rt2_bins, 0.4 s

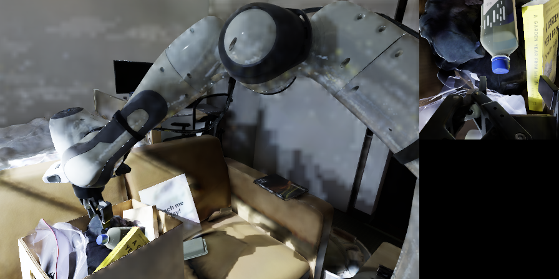R 663 336 22, 16 -12 -98, -94 -31 -12, 63. Camera 16 427 445, 76 -59 -28, -61 -79 2

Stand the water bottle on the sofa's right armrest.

0 132 130 112 128 128 128 70
